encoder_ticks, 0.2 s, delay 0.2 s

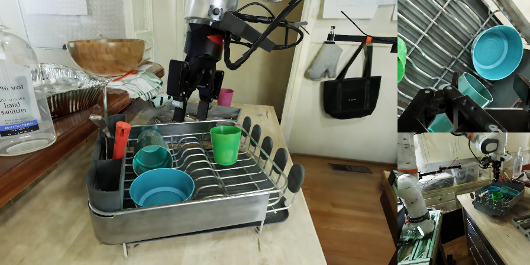R joints 16 9 0 -114 17 129 18, 586 209 213, 5 26 -96, 21 94 26, 66. Camera 404 602 394, 35 -83 -44, -92 -40 3
2228,2153,2044,756,2244,3521,2249,66

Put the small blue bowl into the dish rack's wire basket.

2228,2151,2041,758,2226,3514,2263,85
